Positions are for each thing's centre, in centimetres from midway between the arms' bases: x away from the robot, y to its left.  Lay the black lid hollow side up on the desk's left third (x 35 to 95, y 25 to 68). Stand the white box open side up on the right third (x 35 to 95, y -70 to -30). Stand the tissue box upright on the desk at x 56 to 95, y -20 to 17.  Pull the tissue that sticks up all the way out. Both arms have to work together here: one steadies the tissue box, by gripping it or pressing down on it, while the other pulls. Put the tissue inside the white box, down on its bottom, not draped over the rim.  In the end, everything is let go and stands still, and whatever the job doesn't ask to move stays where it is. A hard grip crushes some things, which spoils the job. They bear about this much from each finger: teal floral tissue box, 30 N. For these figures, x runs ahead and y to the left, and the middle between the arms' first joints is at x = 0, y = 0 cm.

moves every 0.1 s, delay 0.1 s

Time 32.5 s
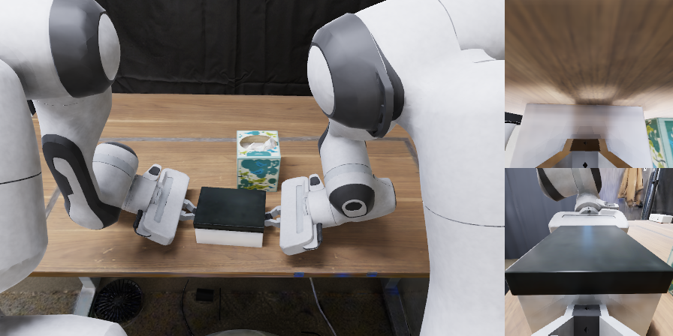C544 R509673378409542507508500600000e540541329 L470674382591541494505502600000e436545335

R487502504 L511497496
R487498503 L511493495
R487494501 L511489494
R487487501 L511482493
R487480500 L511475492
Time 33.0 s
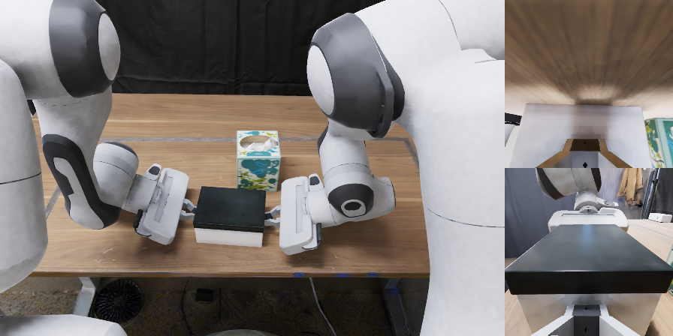C544 R509673379410543507508500600000e540541329 L470674383591542495505502600000e436544334

R487480499 L512476491
R487482498 L512480490
R487486497498497502500 L512484489
R487490497498497502500 L512488489
R487492497498497501500 L512490489
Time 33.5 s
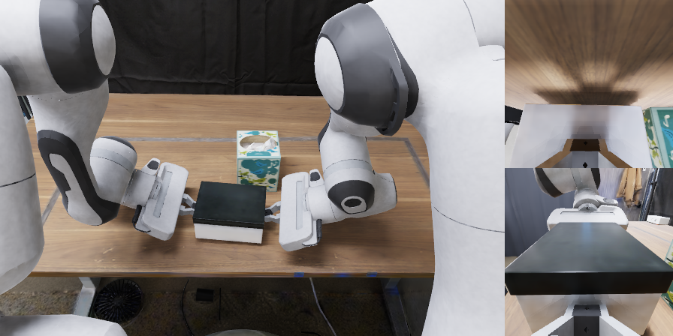C544 R509670379410543509509498600000e541538327 L470670383591542496505499600000e436542332

R487492497498497501500 L512491490
R487492498498497501500 L512491490
R487492498498497502500 L512491490
R498492496498496502500 L523491488499501500500
R510492495498496502500 L535491486
R532492493498494502500 L557490483499499500500
R550490492498494503500 L575490480
R561489492498493504500 L586490478500499500500
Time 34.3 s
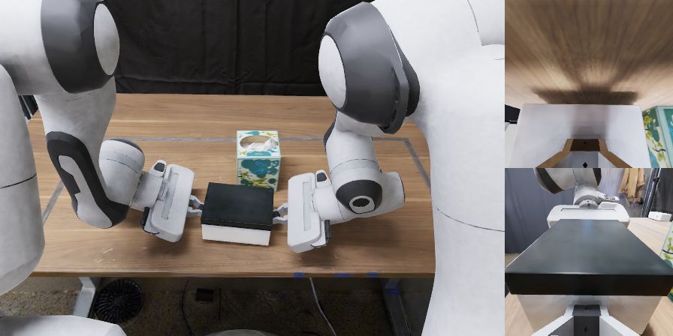C544 R516670378411546507507499600000e543538328 L477670383591542498502500600000e439541331

R565488492499493505500 L589490477500499501500
R563489493499493506500 L588490478
R560491494499492506500 L586490479501499501500
R559494497499491506500 L584490482
R559496499499491505500 L584490485501500500500
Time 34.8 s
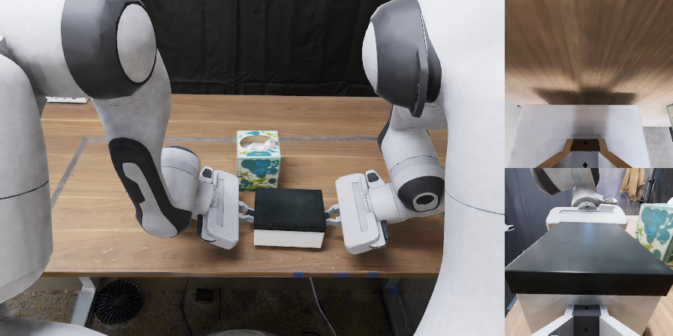C544 R546668376411546505505499600000e555538331 L506670379590542502497501600000e450540329

R560498501499492505500 L585490490
R561499501498492504500 L587491495
R563500502498493504500 L588494499
R564501502497493505500 L589497502
R564501502497493505500 L590499503
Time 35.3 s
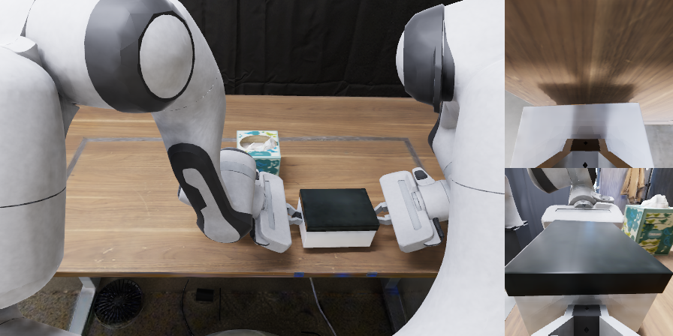C544 R576667378411546504503497600000e569543337 L537667376590543504496500600000e462543328

R565502502497493505500 L591500503
R555506501497493505500 L581505503
R546511501497493505500 L572509503
R526517500496493505500 L552515502
R511521499496493505500 L536518502
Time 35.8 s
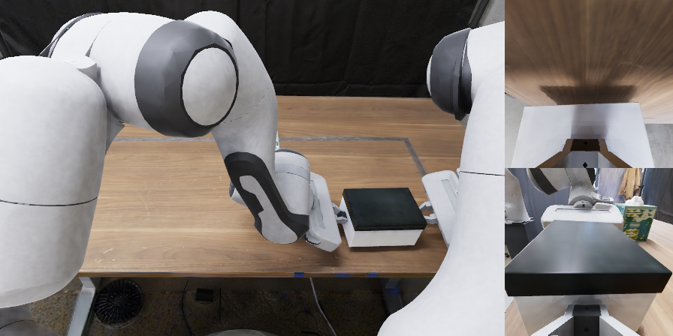C544 R599668379411546505503497600000e580550341 L560669378590543503497500600000e471549330

R498519499496493505500 L524516502
R491515498497493505500 L517512501
R493508499497493505500 L507505501
R495505499497494505500 L499501501
R505503499497495504500 L489499500
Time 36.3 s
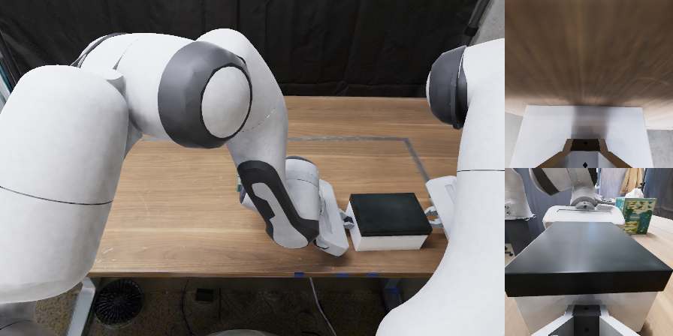C544 R603673380411545502501498600000e583556344 L563674378590543503496502600000e474555333

R516502498497495504500 L479498500
R518492496497495510500 L479488498502502492500
R518482494497496516500 L480477496502502485500
R510478493497496519500 L489470495503502483500
R502478493496496519500 L496467495503502483500
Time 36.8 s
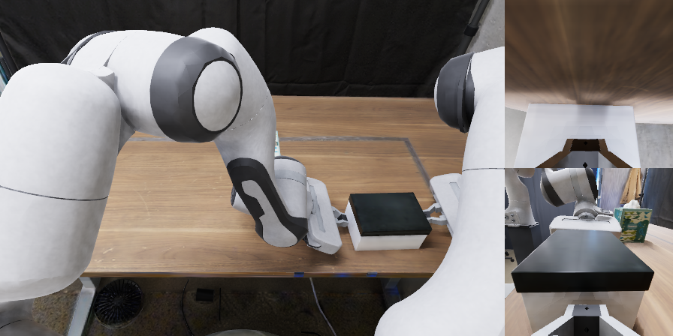C544 R606670381407537502501496600000e587559344 L560672380593536503496503600000e471555334

R499486494495496513500 L500474493503502489500
R498494495495495508500 L501482492503501494500
R499499495494495504500 L499488492503501497500
R501500495494495503500 L498491492502501498500
R502500494494495503500 L496492493502501499500
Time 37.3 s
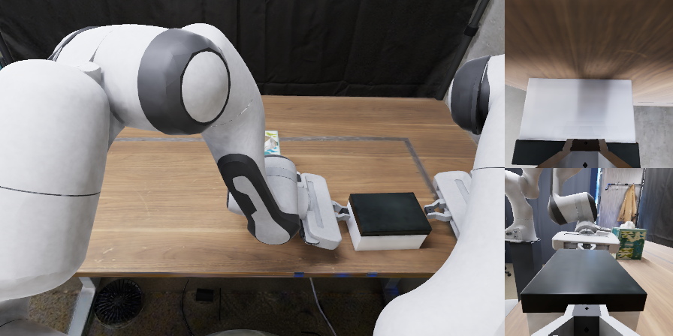C544 R605665381404526502501495600000e592560343 L560667380597525503496502600000e468553335

R503500494494496503500 L496492494
R503501495496497502500 L496493495
R503502497497498501500 L496494497
R503501498 L497497499
hold
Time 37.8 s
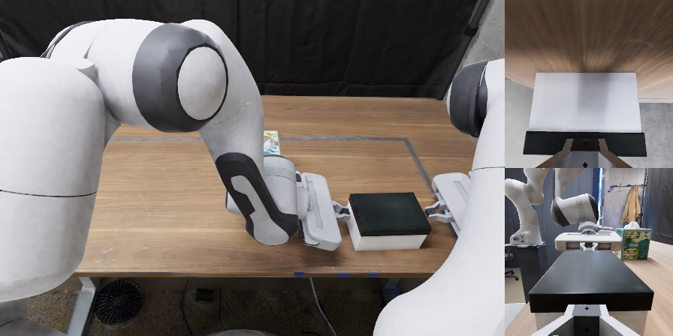C544 R605665379403524497497500600000e592562344 L559665378597524503497501600000e467552334

hold
L500502501
L501502501
L502502501
L502502500
L502502500
R498499500 L502502500
R498499500 L502502500
R498499500 L502502500
R498499500 L502502500
R498499500 L502502501
R498499500 L501502501
R498499500 L501502502
L501501502
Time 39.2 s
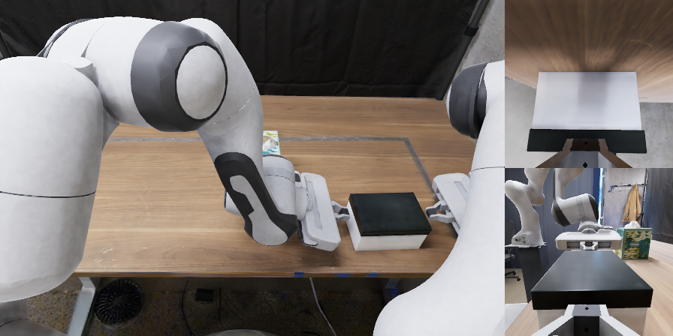C544 R606665379403524497497501600000e592562344 L559665378597525503497501600000e467551334

L501501502
hold
hold
hold
hold
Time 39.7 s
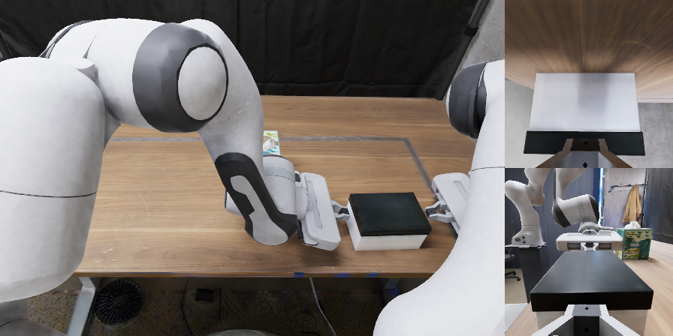C544 R606665379403524497497501600000e592562344 L559665378597524503497501600000e467552334

hold
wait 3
R497501502501499500500 L504500500
R493500504501498500500 L508502500500498500500
R491500504 L511502500
R489500503 L512502500
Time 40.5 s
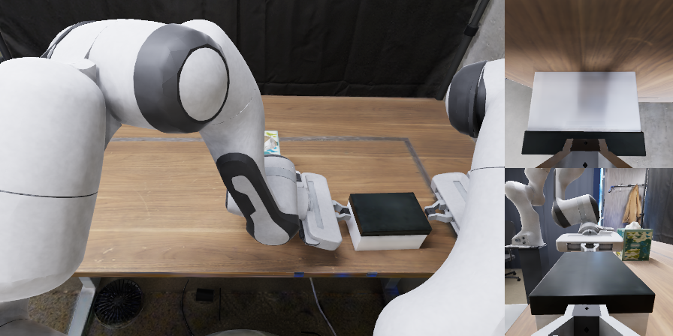C544 R604665380403524496496501600000e592562344 L561665378597524504496501600000e468552334

R489500502 L512502501
R490501501 L511502502
R490502501 L510502502
R488502500 L511502501
R488502501 L511502501
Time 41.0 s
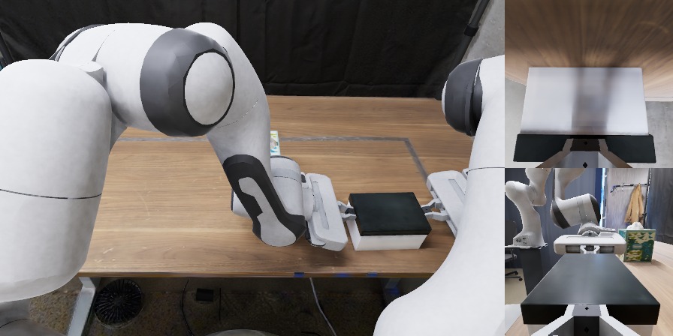C544 R603664380403524495495501600000e590561344 L563665378597523504495501600000e469553334

R488502501 L511502501
R488502501 L511502501
R488502501 L511502501
R488503501 L511502501
R488503501 L511502501
R488503501 L511502501
R488503501 L511502501
R487499500 L510496500
R486496499 L509491499
R485488499 L508482497
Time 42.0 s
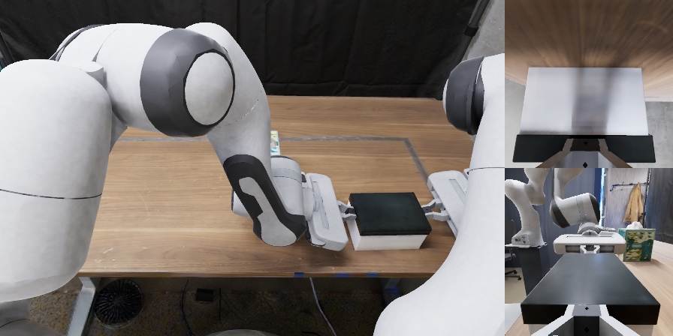C544 R603664380403525496496500600000e590560344 L563665378597523504495501600000e469552334

R484482498 L507473496
R484472497 L507462495
R484465496 L506453493
R484472496 L506459492
R484482496498498501500 L506468492
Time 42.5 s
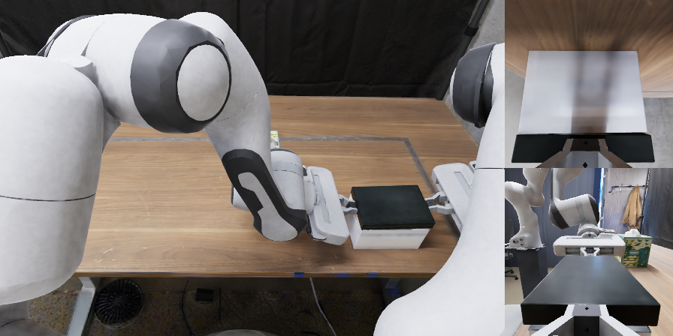C544 R603657380403525498497498600000e589555341 L563659379597524505495499600000e468549331

R483492496497498502500 L506479491
R484500496497497502500 L507486491
R485503496497497501500 L507489492
R485503497497497501500 L508489493
R486502498497497501500 L509488493
